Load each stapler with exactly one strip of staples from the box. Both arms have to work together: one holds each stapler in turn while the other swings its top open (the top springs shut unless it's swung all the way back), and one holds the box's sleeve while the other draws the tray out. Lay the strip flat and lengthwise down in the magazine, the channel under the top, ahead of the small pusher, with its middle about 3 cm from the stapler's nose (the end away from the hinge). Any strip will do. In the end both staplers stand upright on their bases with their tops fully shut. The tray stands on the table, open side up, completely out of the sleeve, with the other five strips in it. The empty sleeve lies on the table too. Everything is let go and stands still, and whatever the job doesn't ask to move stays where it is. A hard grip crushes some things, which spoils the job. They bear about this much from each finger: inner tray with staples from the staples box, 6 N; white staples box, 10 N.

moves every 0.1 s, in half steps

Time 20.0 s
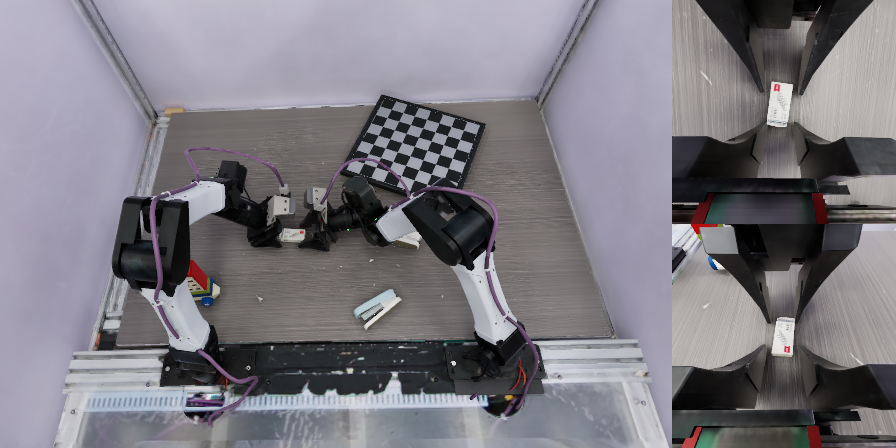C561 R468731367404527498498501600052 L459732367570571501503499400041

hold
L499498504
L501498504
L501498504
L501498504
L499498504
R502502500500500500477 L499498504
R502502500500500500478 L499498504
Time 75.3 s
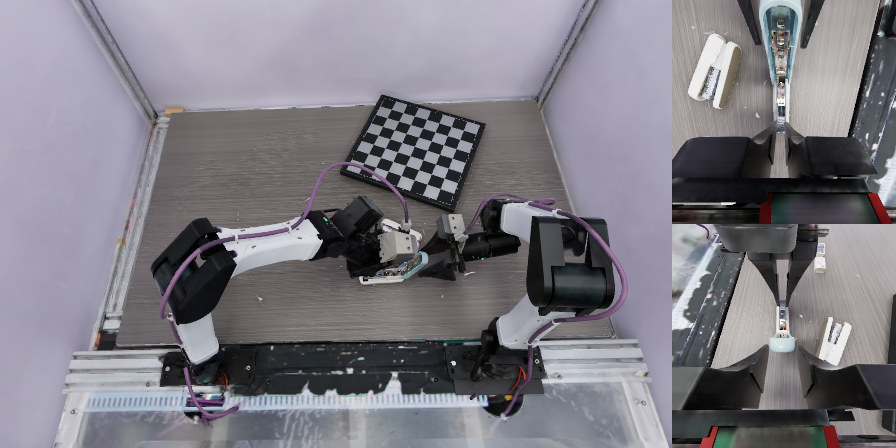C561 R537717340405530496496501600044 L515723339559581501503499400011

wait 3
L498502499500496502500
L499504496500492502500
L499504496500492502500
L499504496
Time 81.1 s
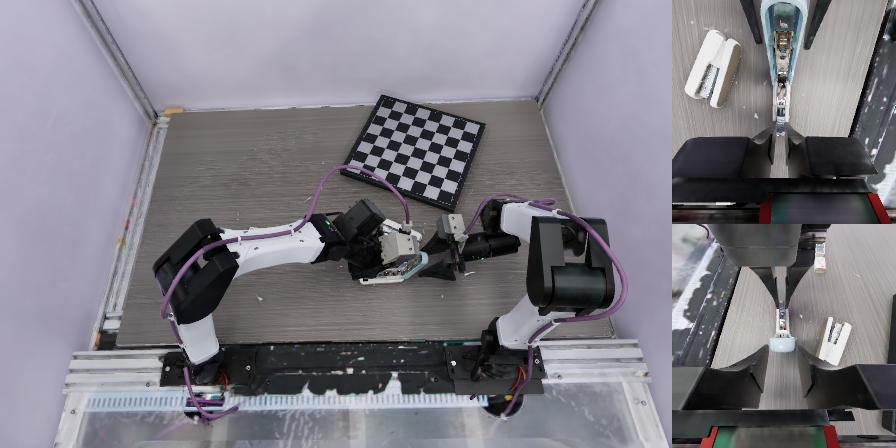C561 R537717340405530496496501600044 L515724339558581504507500400015

L500498500500500498540
L500498500500500498531
hold
hold
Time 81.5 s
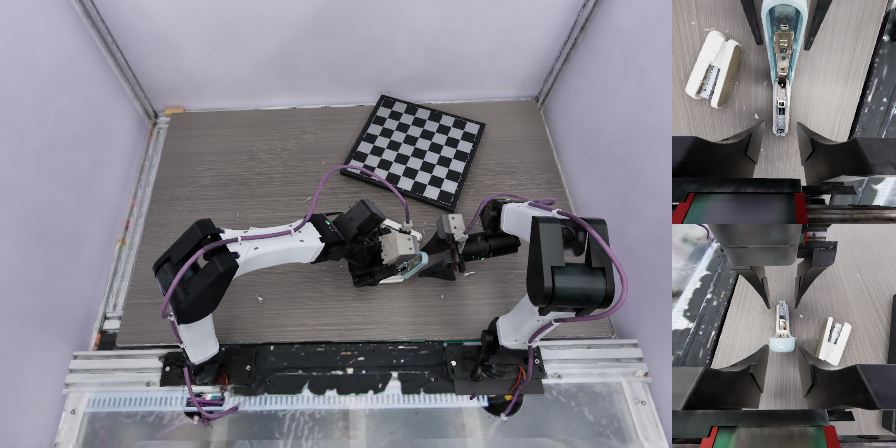C561 R537717340405530496496501600044 L516724339559581504507500400050

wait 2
L504484501500502498500
L509470504501502498500
L501452498500504490500
L491440490496504484500
L475442482496506466500
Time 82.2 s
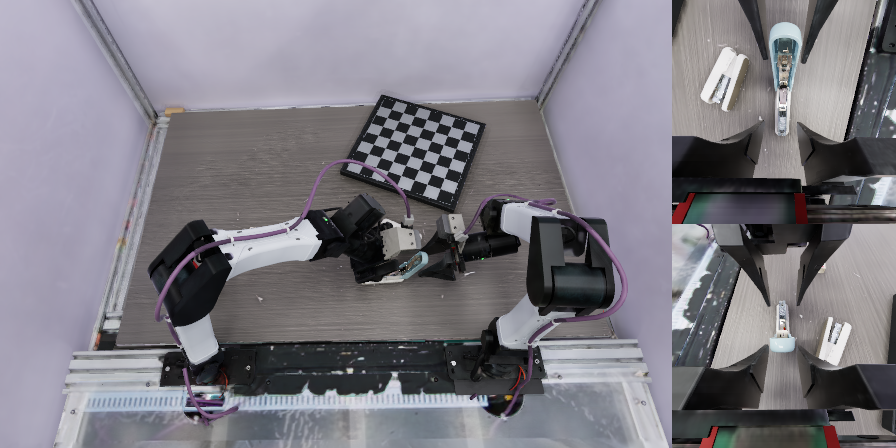C561 R537717340405530496496501600044 L517718340564577504506501400050

L461452483496508451500
L458468488501508438500
L473468500508508426500
L490464509517508418500
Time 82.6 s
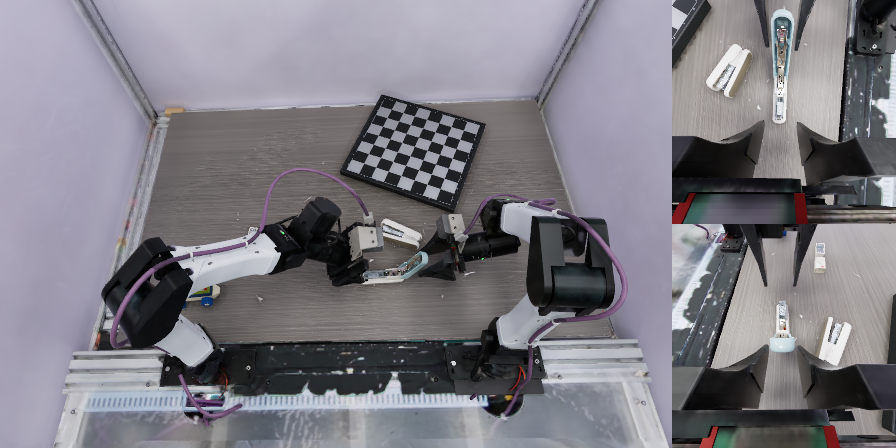C561 R537717340405530496496501600044 L507716338581559504507498400050

L495456514522508414500
L502482510520506423500
L503510505517504434500
L506544499507504461500
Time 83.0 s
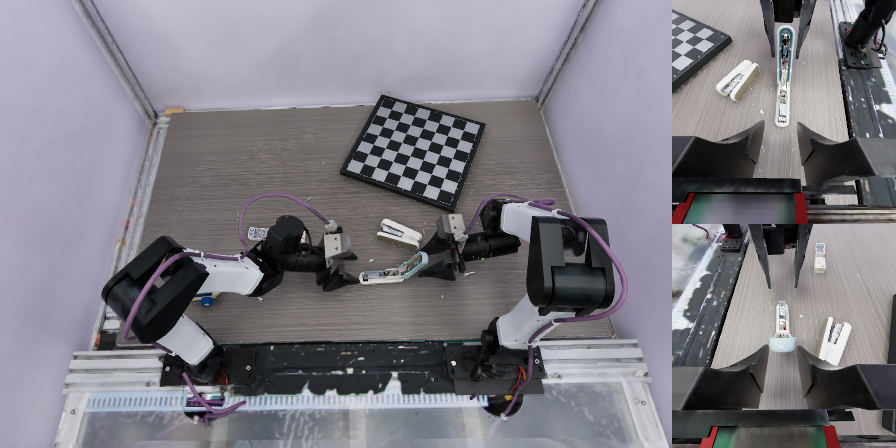C561 R537717340405530496496501600044 L504721338594532507508499400050

L501566494500502484500
L504532499504502491500
L504510501506502492500
L501502498505502495500
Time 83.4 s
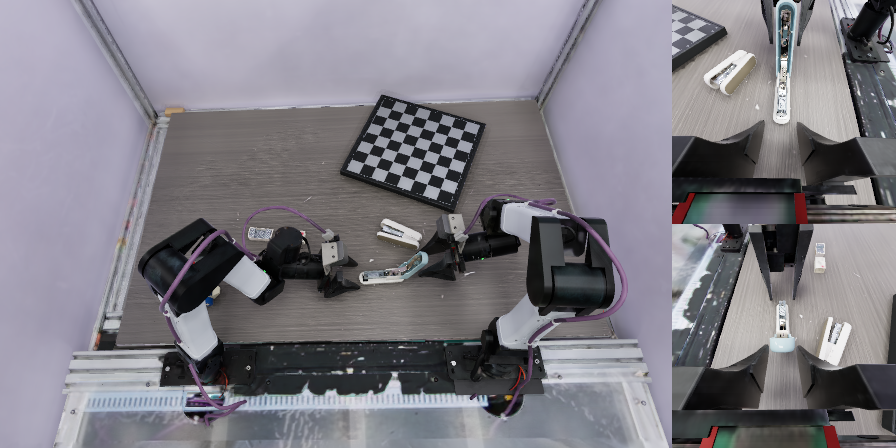C561 R537717340405530496496501600044 L505726339596528507508500400050

L499506494
L496514491
L493518489
L493520489495502503500
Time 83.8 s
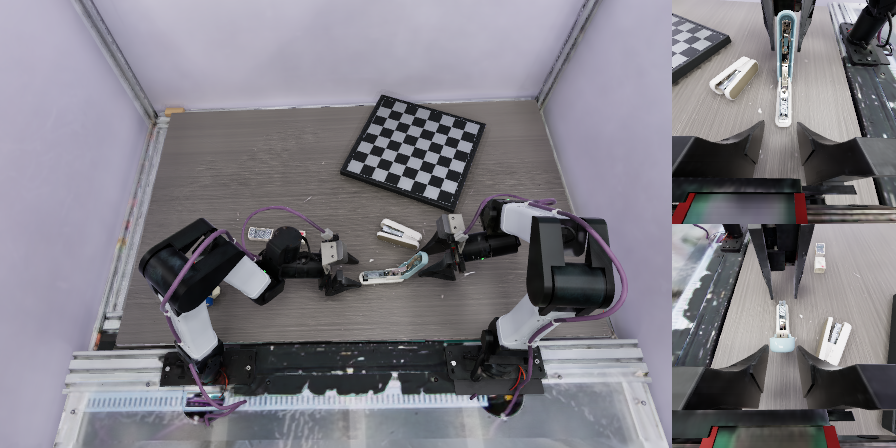C561 R537717340405530496496501600044 L506725339596526508507502400050

L493520487495502503500
L493518489495502503500
L496510493
hold
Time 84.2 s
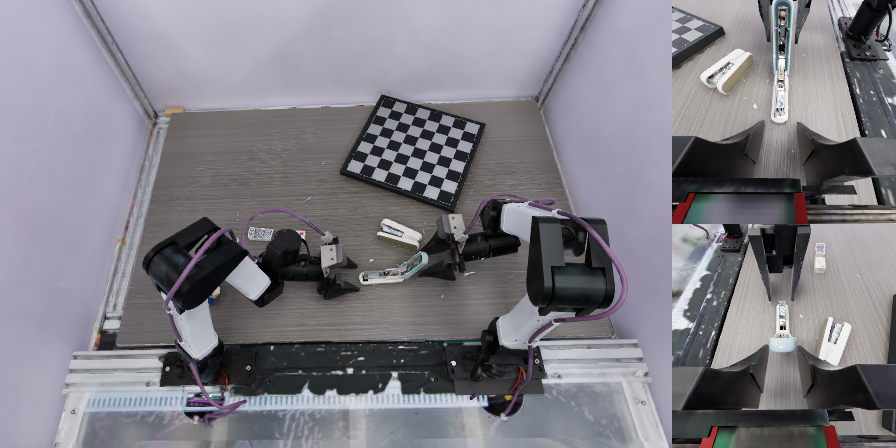C561 R537717340405530496496501600044 L505728338596527506507499400050

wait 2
R496498499500500502500 L503500503
R492494500 L507500504
R487490499501498504500 L518502506
R486488501501500506500 L529504507500502500500
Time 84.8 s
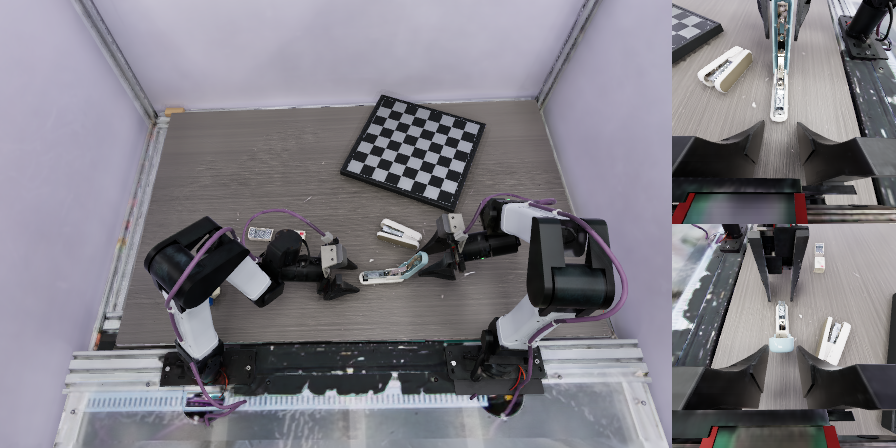C561 R536717340405530496496501600044 L505729337596528506506498400050

R484488500502498508500 L536502512
R486488501502500508500 L542498510
R488488501502500508500 L532496511
R490490500501500506500 L524494513506496499500
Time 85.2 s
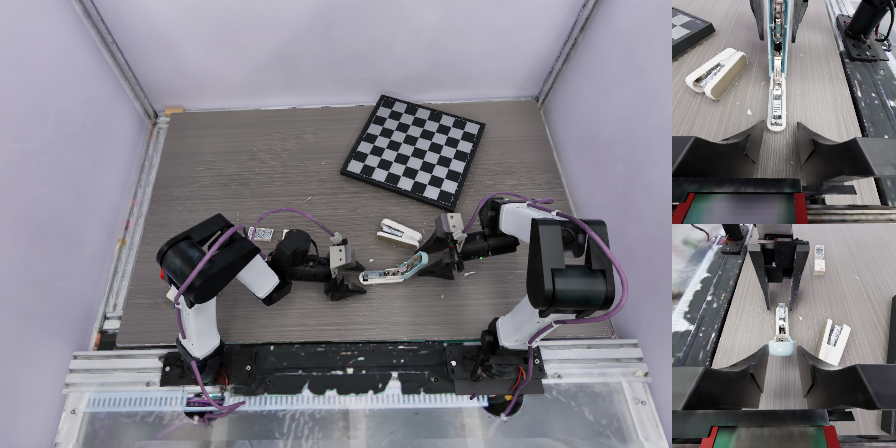C561 R536716340405530496496501600044 L509730337596528503504497400050

R489490499 L516492515506496499500
R491492498 L514492515506496499500
R492492500 L512492516505496497500
R494494499 L512492514504496499500
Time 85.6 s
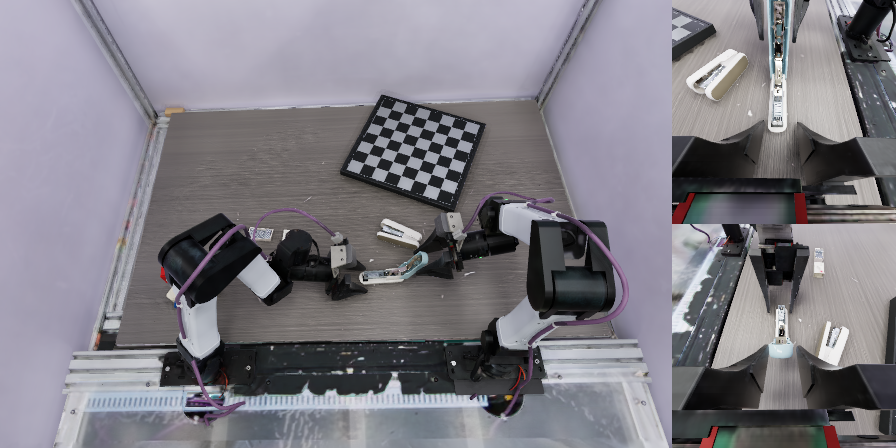C561 R535715341404529496496500600044 L509730337596528503504497400050

R496498499 L512492514
R498498499 L511492512
L509492510
L503498505
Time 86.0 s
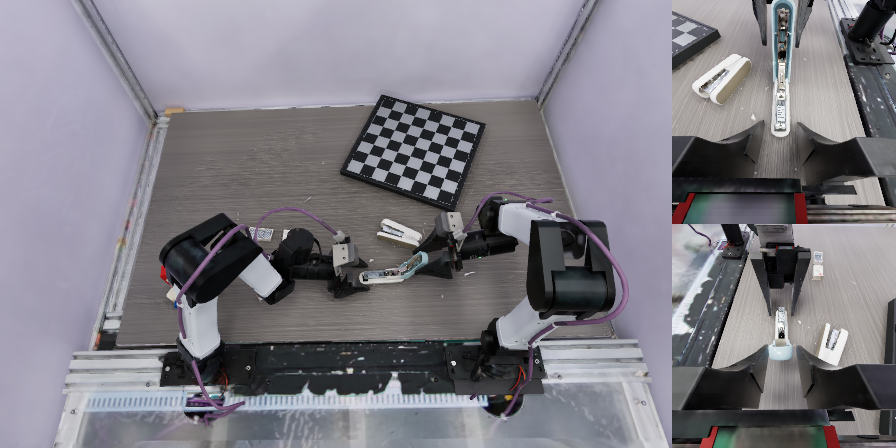C561 R534715341404527496496500600044 L511729339596527505505499400050

hold
R500502498498500500481 L500500502500500500464
R500502498498500500481 L500500500500500500464
R500502498500500500486 L500500498500500500474
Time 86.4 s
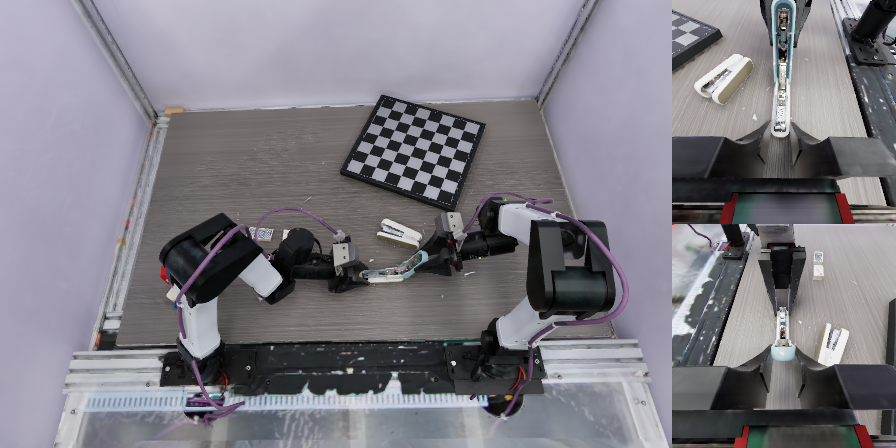C561 R534715340404527496496500600029 L511729339596527506506499400029

L500500498500500500487
L500500498500500500487
L500500498500500500487
R495498503500500498506
R489494507497502497500
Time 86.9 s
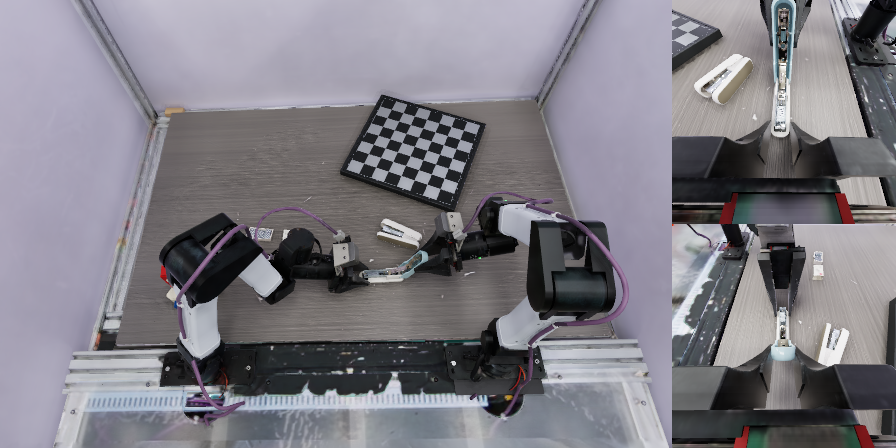C561 R534715340404527496496501600029 L511729339596527506506499400029

R482490511498504492500
R477488514500504490500
R471488517500506490500
R466490521500506490500
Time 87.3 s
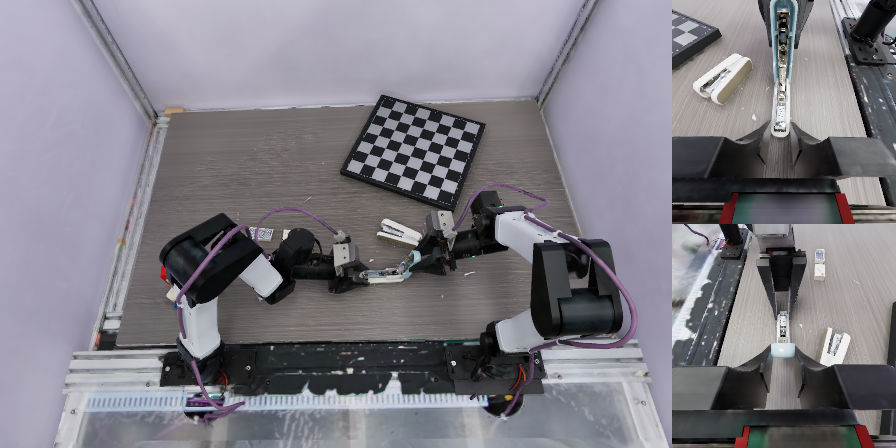C561 R531713340405531496496502600029 L511729339596528506506499400029

R462494520501506489500
R460496520501508487500
R457504519502508485500
R457508519504508484500
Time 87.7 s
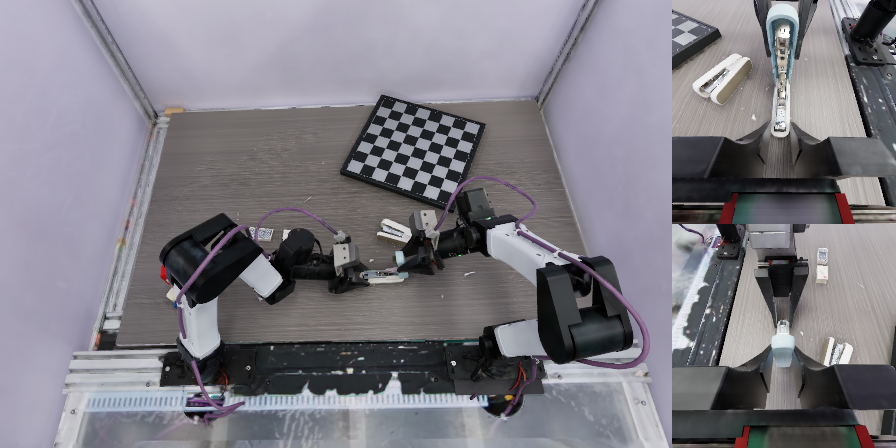C561 R524713339407536496496502600029 L511729339596528505506499400029

R456516515504506484500
R460522512505504486500
R464528511503504487500
R467532508503504487500
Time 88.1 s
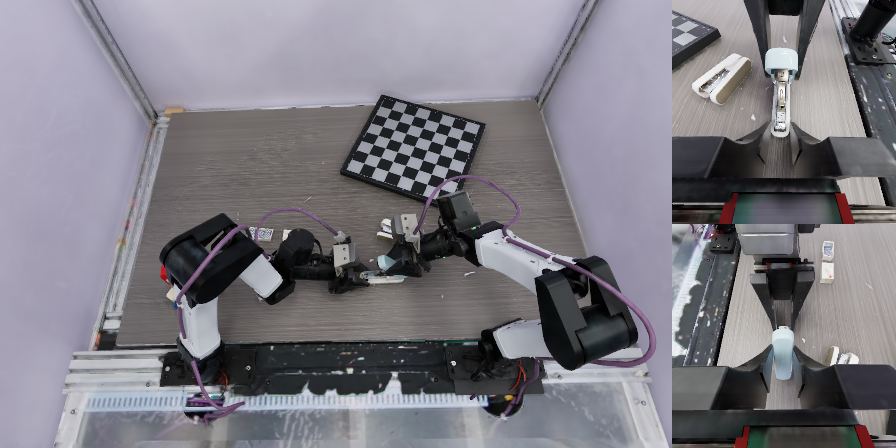C561 R518716339409542495495501600029 L511729339596528505506499400029

R469538508501502487500
R473540507501502487500
R479540507501502487500
R485538506501504489500
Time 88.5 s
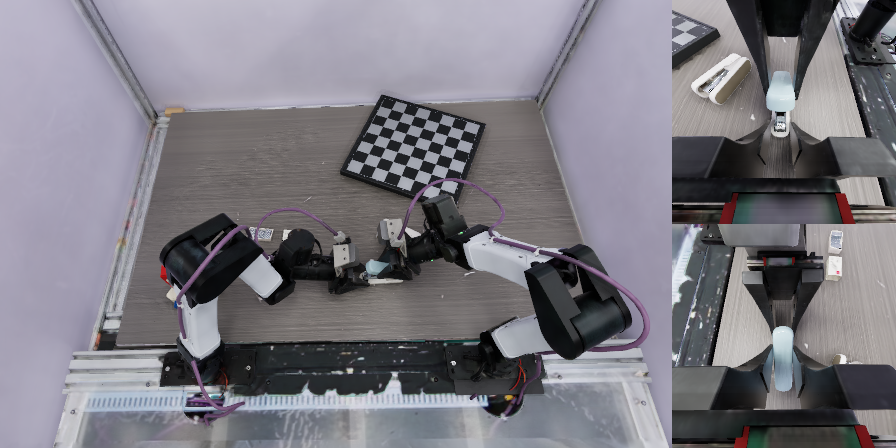C561 R514720338412547495494501600029 L511729338596527505506499400029

R489536507501504489500
R494534508501504489500
R496526507500504492500
R499520506501504494500
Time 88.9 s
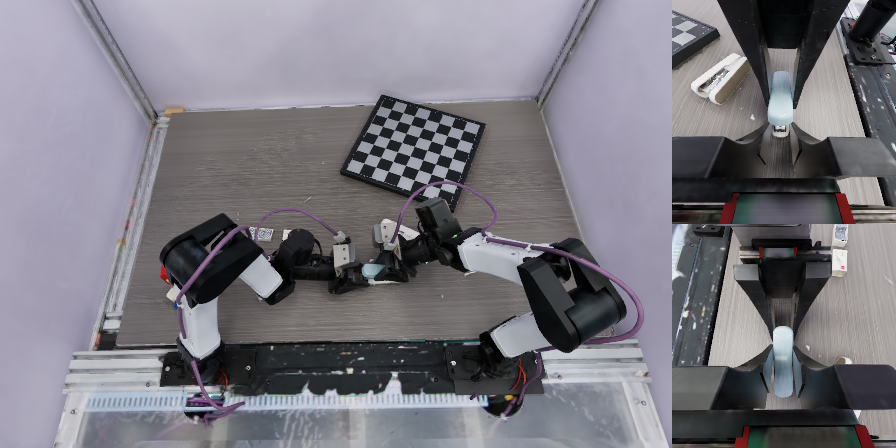C561 R512723338413549495495501600029 L511729338596527505506499400029

R502516508501504496500
R502514508501504494500
R502514508501504494500
R502514508501504494500
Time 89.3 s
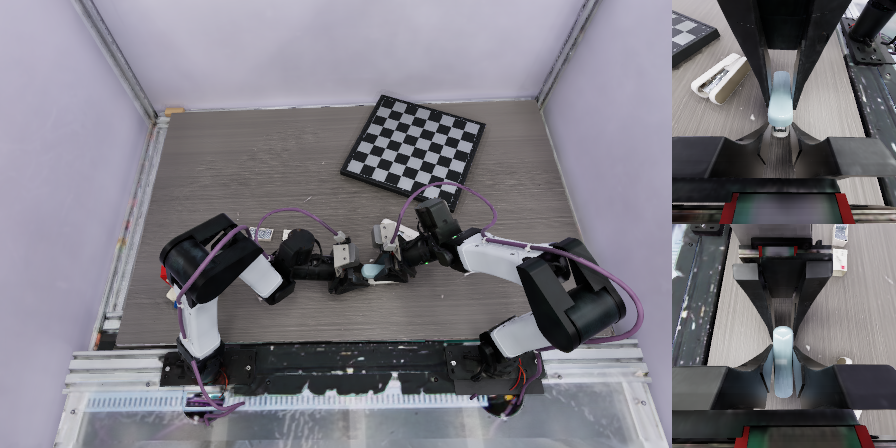C561 R512723338413549495495501600029 L511729338596527505506499400029

R502514508
R504510507
R504506507
R504504507
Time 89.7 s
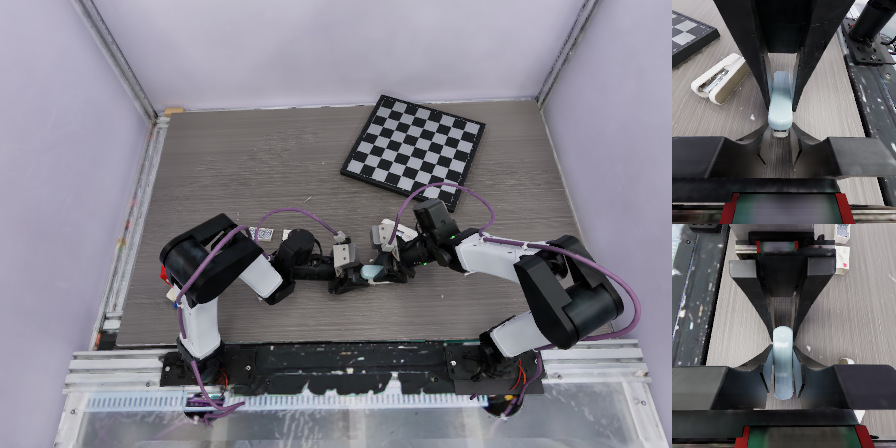C561 R512724338413550495495501600029 L511729338596527505506499400029

R504504507
R504502507501502498528 L504500499500500500528
R502498508501502498528 L505500497500500500528
R495478512504500501521 L501498498500502500524
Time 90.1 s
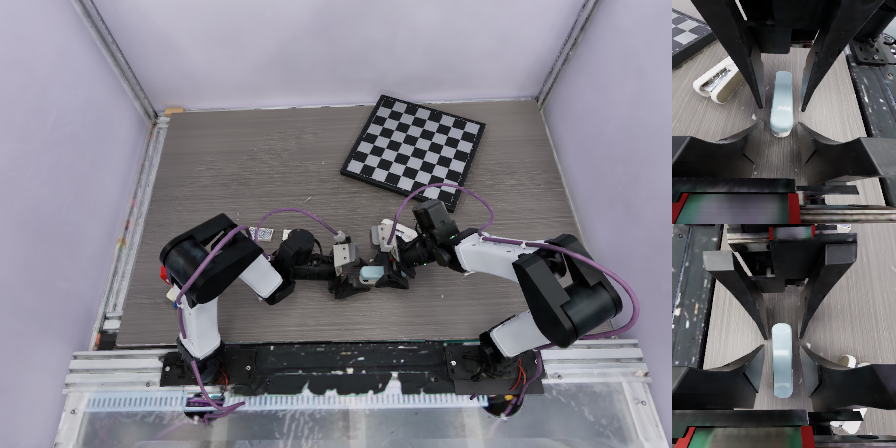C561 R513726339415552496497502600055 L511729339596528506507499400054

R488454517508498506500 L497494497
R491440521511498510500 L490490494
R494430524515498511500 L484486492
R525416502501504494500 L456488472486510503500
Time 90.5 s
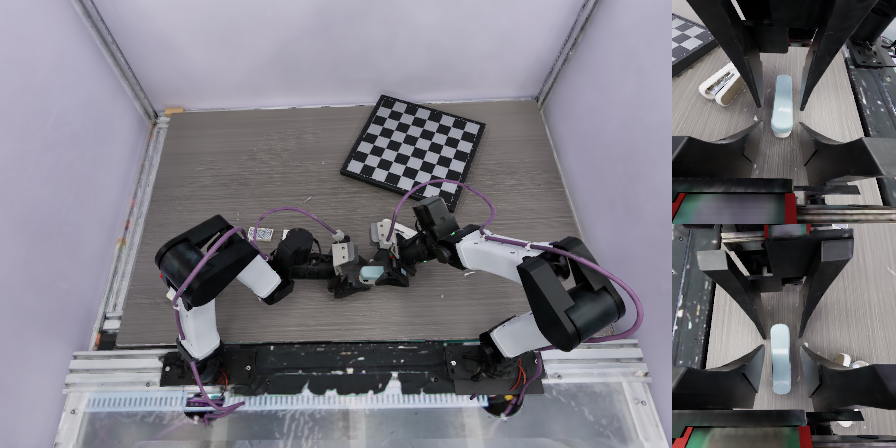C561 R513723339416553497497502600056 L510727339596527507507500400055

R554406476484508477500 L431494455471516509500
R580406517484522459500 L420484477446518507500
R596422557489532447500 L422472501427518506500
R605458591491540440500 L439470536414516503500
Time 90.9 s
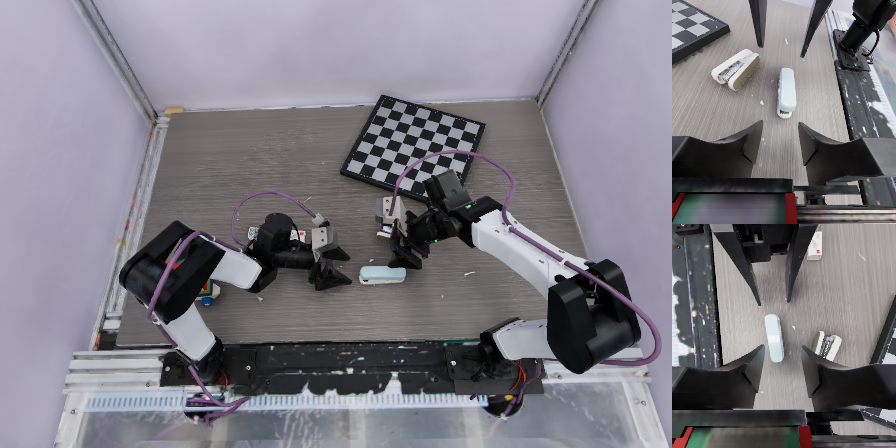C561 R522709346426567505511504599056 L499721343596528502507484402055

R606486606493542438500 L457466550407514500500
R594526596495538448500 L469468549405514499500
R577550588500532457500 L471480542399514500500
R551564555502522473500 L469486543405514499500
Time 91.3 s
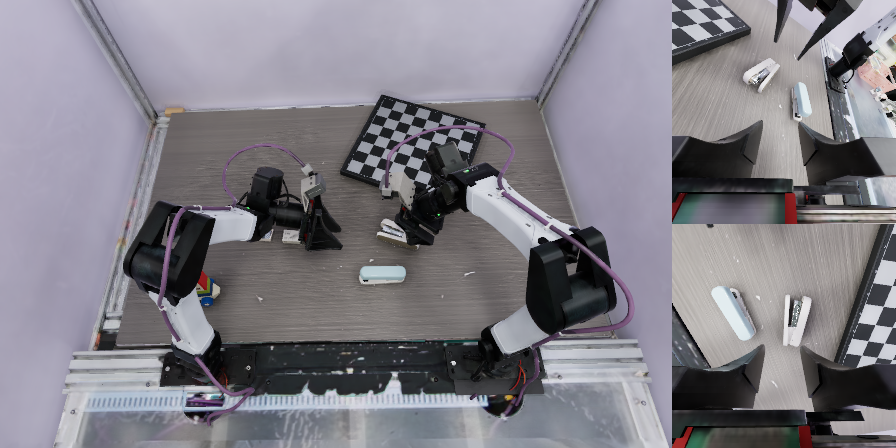C561 R535715359449585512530504595056 L495714360597525494506454412055

R530562538502514483500 L469482549413512499500
R511538528507508494500 L474484544433510496500
R505522519508504500500 L477486539452510496500
R498504517509502504500 L485492514468508494500
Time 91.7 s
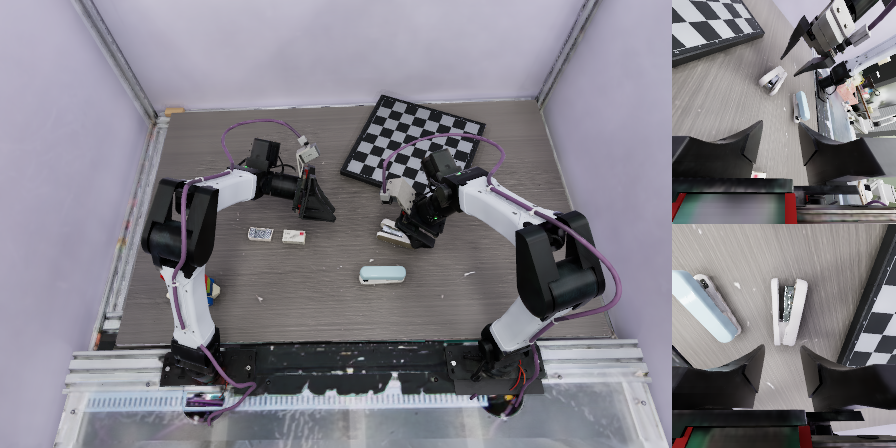C561 R538723361457589513534503594056 L492711373596524488507434425055

R496494517508502506500 L491496504480508493500
R496490516506500509500 L495500489484508492500
R495490512506500507500 L497500488486508493500
R495490512506500507500 L497502488488508493500
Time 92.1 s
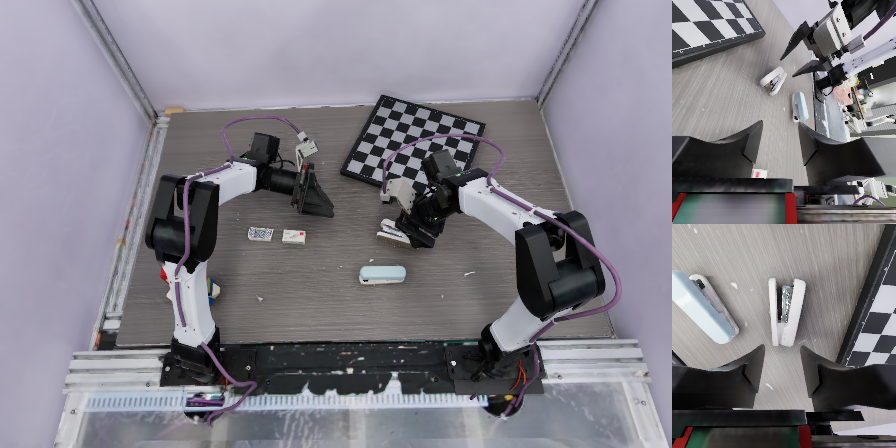C561 R538723362457589514534502594056 L491710374596523487506432427055

R495490512506500507500 L497502488488506493500
R494490510506500507500 L497502486490506492500
R496492507504500507500 L497502488490506492500
R494492501501498506500 L498504490490506492500
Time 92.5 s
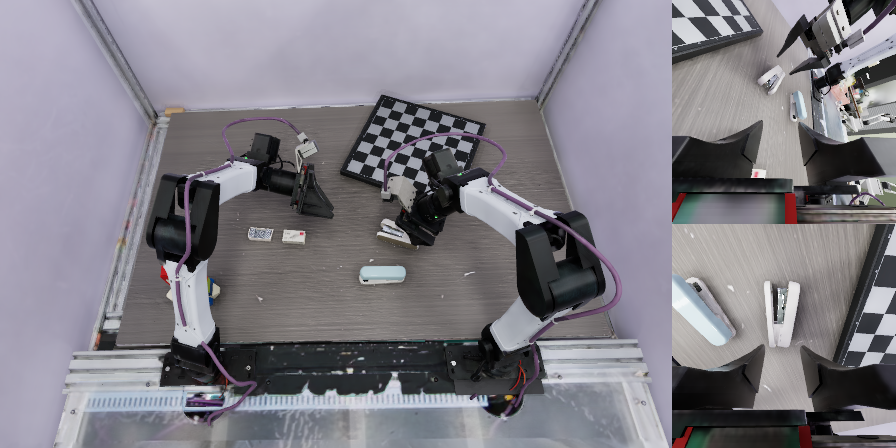C561 R538723364456588516535500594056 L491710373596522485505430429055

R494494499 L500502492492504494500
R495494497 L501496496
R498494499 L501494498
R498496499 L500494500
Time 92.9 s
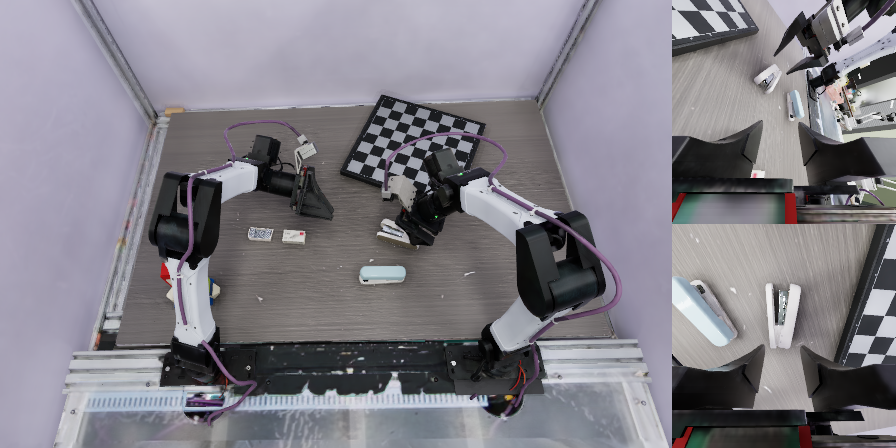C561 R537723363454587516534501594056 L491711373597519483502428431055

R500496498
R500496500
hold
hold
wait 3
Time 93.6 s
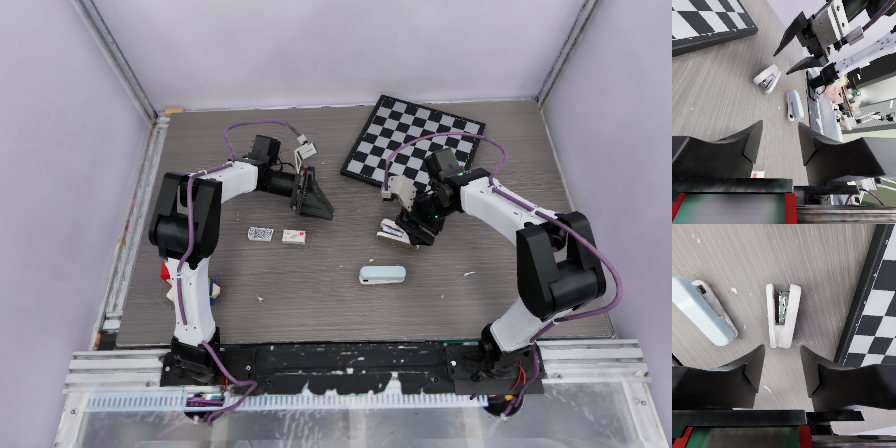C561 R537722363454587516534501594056 L491711373597519482501428431055

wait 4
R497502503
R494506501
R489522505
R485536508504500501500
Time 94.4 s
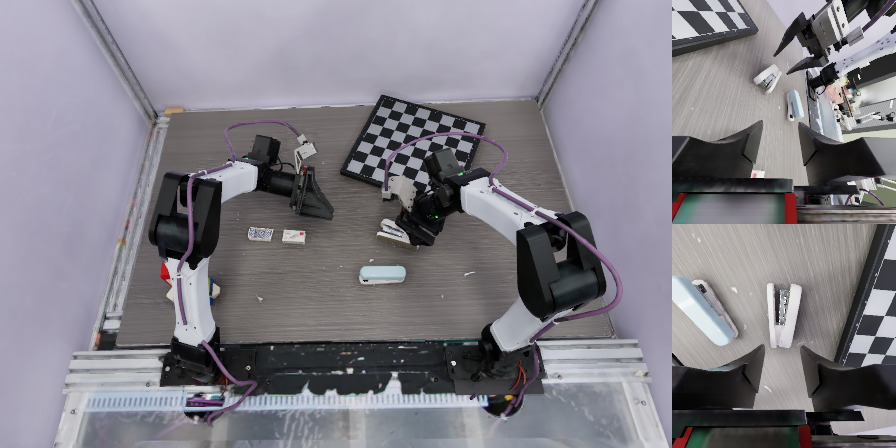C561 R537722364454587516534501594056 L491711373597519482501428431055

R483550506
R484564500498500499500
R487558497
R492548500
